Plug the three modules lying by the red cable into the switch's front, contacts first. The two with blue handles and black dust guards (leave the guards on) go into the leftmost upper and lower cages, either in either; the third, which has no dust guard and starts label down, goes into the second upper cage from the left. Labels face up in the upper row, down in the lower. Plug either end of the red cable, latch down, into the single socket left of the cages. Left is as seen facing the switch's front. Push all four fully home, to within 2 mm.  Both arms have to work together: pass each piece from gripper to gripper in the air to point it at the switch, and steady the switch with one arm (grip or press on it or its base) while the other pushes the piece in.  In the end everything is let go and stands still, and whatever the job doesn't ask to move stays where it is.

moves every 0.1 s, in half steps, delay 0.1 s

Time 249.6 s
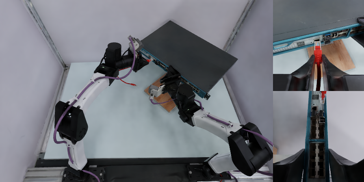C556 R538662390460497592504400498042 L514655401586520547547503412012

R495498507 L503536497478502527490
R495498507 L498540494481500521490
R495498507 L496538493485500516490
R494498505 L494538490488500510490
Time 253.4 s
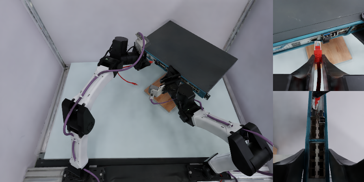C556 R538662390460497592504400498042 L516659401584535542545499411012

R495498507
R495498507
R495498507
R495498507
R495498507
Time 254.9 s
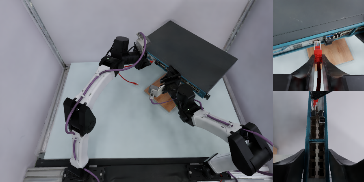C556 R538662390460497592504400498042 L517660402583535543546500411012

R495498507
R495498507
R495498507
R495498507
R495498507
R495498507
R495498507
R495498507
R494498505
R495498507
R495498507
R495498507 L501494504503498500490
R495498507 L499486508504496502490
R495498507 L499482514508494501490
R495498507 L497478521510490499490
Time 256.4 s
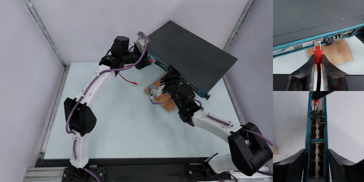C556 R538662390460497592504400498042 L517659403583535544547500412012

R495498507 L496484517512488495490
R494498505 L496484514515484493490
R495498507 L496486511520478486490
R495498507 L496488511523474483490
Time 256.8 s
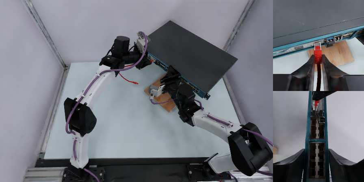C556 R538662390460497592504400498042 L517660403582533547549501413012

R495498507 L498488510524470479490
R495498507 L498488510523470478490
R495498507 L496488508523468475490
R494498505 L496488508522470476490
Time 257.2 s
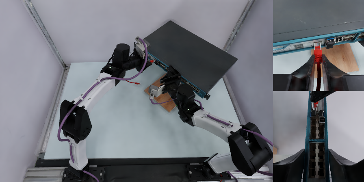C556 R538662390460497592504400498042 L518660403579524557557505418012

R495498507 L496488508520472478490
R495498507 L495486507519474479490
R495498507 L491484505513480484490
R495498507 L486482502508486488490
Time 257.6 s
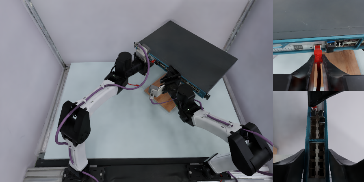C556 R538662390460497592504400498042 L520662403574512566566506425012

R495498507 L482482500505490493490
R495498507 L482482500505492493490
R495498507 L483482499506492495490
R495498507 L483482499506492495490
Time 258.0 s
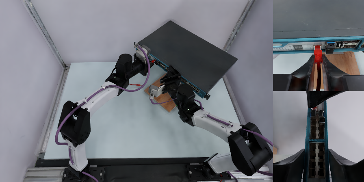C556 R538662390460497592504400498042 L520662404573509568568505427012

R494498505 L484482500505492496490
R495498507 L484482500503494497490
R495498507 L487482498
R495498507 L489482499
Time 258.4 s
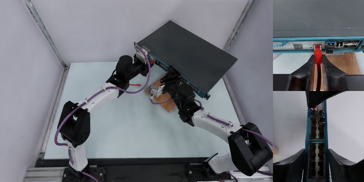C556 R538662390460497592504400498042 L520662403571508570569505428012

R495498507 L490484498
R495498507 L490482498
R495498507 L490484498
R494498505 L492484499
R495498507 L492484499
R495498507 L492484499
R495498507 L492484499
R495498507 L492484499
R495498507 L492484499
R495498507 L497488500500502500490
R495498507 L503492500500504500490
R495498507 L507492502498506501490
R495498507 L513494502498508501490
R495498507 L515494506498508501490
R495498507 L519494510498508501490
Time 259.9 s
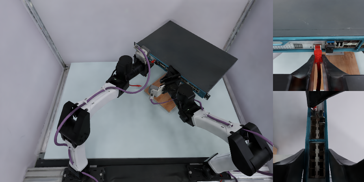C556 R538662390460497592504400498042 L520662403571508570570505428012

R494498505 L522494513500506500490
R494498505 L524494516502506499490
R495498507 L524494516502506499490
R495498507 L523494515503508497490
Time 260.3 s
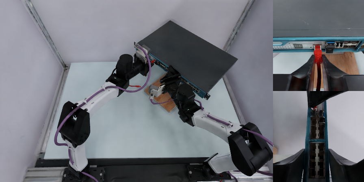C556 R538662390460497592504400498042 L520662403571511570570504428012

R495498507 L524494513506508498490
R495498507 L524494513506508498490
R495498507 L523494515506506498490
R495498507 L523494515506506498490
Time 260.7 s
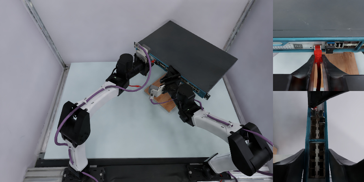C556 R538662390460497592504400498042 L520661403571512569570503428012

R495498507 L522494513506506498490
R494498505 L522494513507506496490
R495498507 L520494512509504495490
R495498507 L519494513509504495490
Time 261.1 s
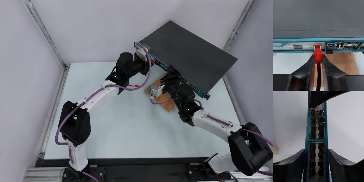C556 R538662390460497592504400498042 L520661403572513568569503427012

R495498507 L519494513509504495490
R495498507 L517494514509504495490
R495498507 L519494513509504495490
R494498505 L519494513509502495490
R495498507 L519494513509502495490
R495498507 L519494513509502495490
R495498507 L515496511507502496490
R495498507 L511496507506502498490
R494498505 L505498503
R495498507 L502498499503502497490
R495498507 L499500496502502499490
R495498507 L495500491
R495498507 L496502493
R495498507 L496500493
R494498505 L496502493
R495498507 L496502493
R495498507 L496502493
R495498507 L496500493
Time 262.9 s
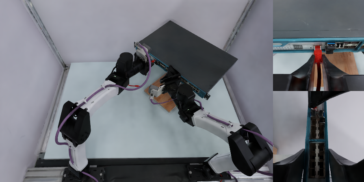C556 R538662390460497592504400498042 L520661403572513568569503427012

R495498507 L496500493
R495498507 L495500494
R495498507 L496500495
R495498507 L496500495
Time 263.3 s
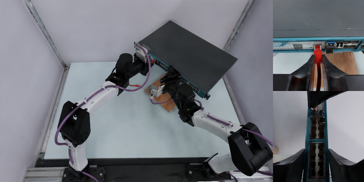C556 R538662390460497592504400498042 L520662403572511568569503427012

R495498507 L498500494
R495498507 L498500494
R495498507 L496500495
R495498507 L497500497
R495498507 L499500496
R495498507 L497500497
R495498507 L497500497
R495498507 L497500497
R495498507 L497500497
R494498505 L505500503
R495498507 L512500514500500500490
R495498507 L513500512
R495498507 L513498512
R494498505 L503500510
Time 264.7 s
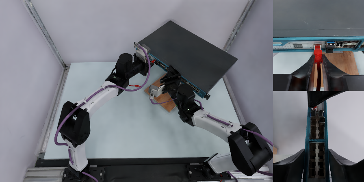C556 R538662390460497592504400498042 L520662403572512568569503427012

R495498507 L498500507
R495498507 L498500507502500499514
R495498507 L498500507502500499508
R495498507 L498500507502500499507
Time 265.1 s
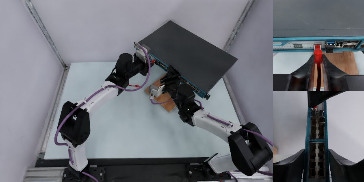C556 R538662390460497592504400498042 L519661403572511568569503427022

R495498507 L502506506
R494498505 L509520508
R494498505 L509524508
R495498507 L509524508
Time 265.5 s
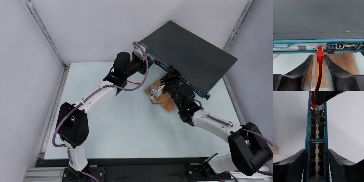C556 R538662390460497592504400498042 L518658403572510569569504427020

R495498507502498499528 L495518494
R495498507502498499528 L480512480
R482498491502498499524 L469492469497500503515
R471492472 L458452460500500500515
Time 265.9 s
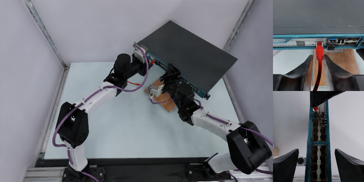C556 R537663391459498591503400499070 L517664402572514568569502427023

R468490453 L457412458506500498511
R468490441 L461412457
R486492441503508503500 L468440462
R508494454501510502500 L478476474495502504500
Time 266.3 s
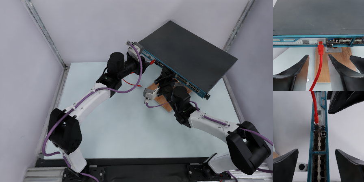C556 R529662385455497589503400498070 L511650397572508569569504428034

R515500461501512502500 L482490481494502505500
R514506467498512501500 L482488481494502505500
R510510465497510500500 L482478481
R509508464497508500500 L482468479
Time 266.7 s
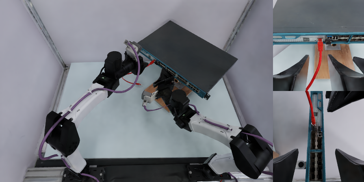C556 R528661382456496590504400497070 L510651396572511569569503428034

R511506467500508500500 L482460479
R511508467499508498500 L483458480
R510512468497508500500 L484458482
R511510470497508500500 L486460483
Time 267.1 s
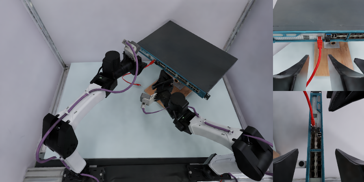C556 R526661379456495590504400497070 L508650394572513568569502427034

R516508476499508498500 L488464486
R519510482499508498500 L490464488
R518512484497508497500 L491464489
R517512486497506497500 L491466492
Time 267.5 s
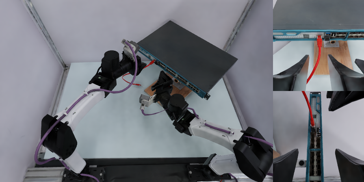C556 R526660377457495590505400496070 L508649393572513568569502427034

R517512486497506497500 L491466492
R512510487 L492464491506500498500
R509508492 L494466492506500498500
R503506497 L496476493
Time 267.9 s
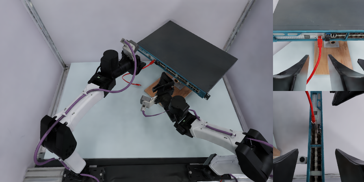C556 R528661375459495591504400496070 L507646392572512568569502427034

R501508502 L499490498
R500504500 L501506502
L501514504
L501512504
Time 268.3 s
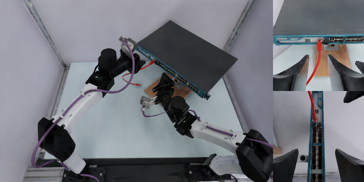C556 R528662375460496591503400497070 L506644391572510568569503427034

L501510504
L501510504
L501510504
L501510504
L501510504
L503510503
L503510503
L503510503
L503508503
L501508502
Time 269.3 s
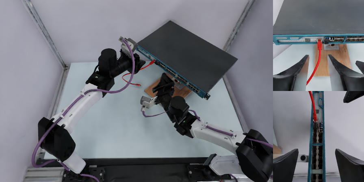C556 R528662375460497591503400498070 L507644392572511568569503427034

hold
hold
hold
hold
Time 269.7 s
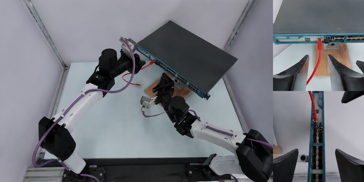C556 R528662375460496591503400497070 L507645392572511568569503427034

hold
hold
hold
hold
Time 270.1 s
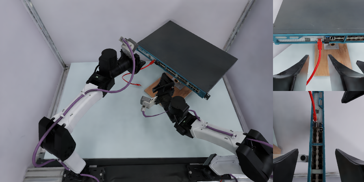C556 R528662375460496591503400497070 L507645392572511568569503427034

done
